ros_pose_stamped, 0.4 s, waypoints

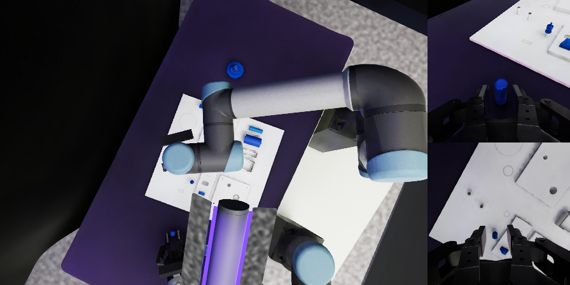R 463 140 167, -1 1 -100, -77 -63 0, 28. L 406 386 40, 49 -61 -62, -77 -63 0, 30. Camera 373 134 1343, 3 -7 -100, -91 -42 0
right_pose: {position: {x: 0.4629, y: 0.1400, z: 0.1671}, orientation: {x: -0.904, y: 0.428, z: 0.005, w: 0.003}}
right_gripper: {position: 0.0276}
left_pose: {position: {x: 0.4057, y: 0.3864, z: 0.0401}, orientation: {x: 0.814, y: -0.385, z: 0.393, w: 0.188}}
left_gripper: {position: 0.0297}

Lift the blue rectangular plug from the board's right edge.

right_pose: {position: {x: 0.4641, y: 0.1384, z: 0.1658}, orientation: {x: -0.906, y: 0.424, z: 0.008, w: 0.000}}
right_gripper: {position: 0.0285}
left_pose: {position: {x: 0.4046, y: 0.3859, z: 0.0857}, orientation: {x: 0.814, y: -0.385, z: 0.392, w: 0.189}}
left_gripper: {position: 0.0296}
